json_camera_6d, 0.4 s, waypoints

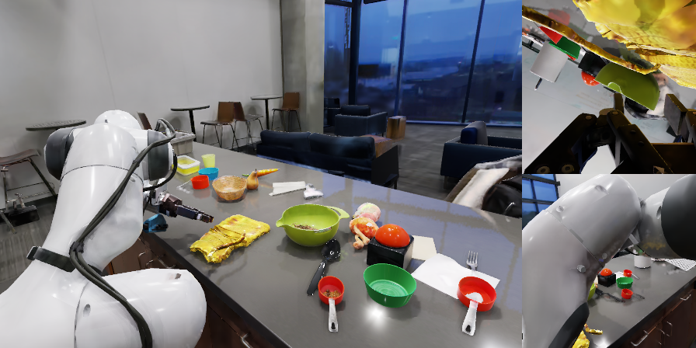R -177 152 968, 94 32 -13, 9 14 99, 45. Camera 537, -6 -94 -32
{"arm": {"position": [-0.177, 0.152, 0.968], "rotation": [-0.330, 0.938, -0.109, 0.086, 0.145, 0.986], "gripper": 0.045}}

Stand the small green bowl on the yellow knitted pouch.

{"arm": {"position": [-0.173, 0.110, 0.944], "rotation": [-0.434, 0.883, -0.178, -0.011, 0.192, 0.981], "gripper": 0.045}}
